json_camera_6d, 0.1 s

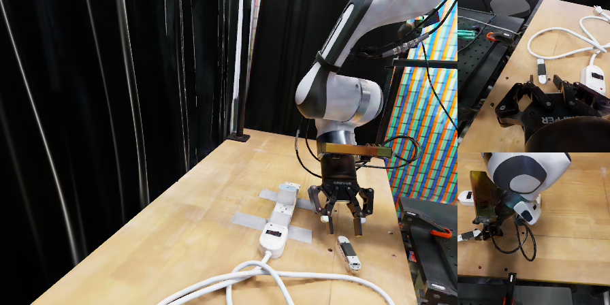R 245 167 610, -5 92 -38, -100 -5 1, 56. Camera 426, 4 -92 -40
{"arm": {"position": [0.245, 0.167, 0.610], "rotation": [0.007, -0.382, -0.924, -0.999, -0.046, 0.012], "gripper": 0.056}}

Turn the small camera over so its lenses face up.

{"arm": {"position": [0.243, 0.181, 0.614], "rotation": [0.010, -0.355, -0.935, -0.999, -0.040, 0.005], "gripper": 0.055}}
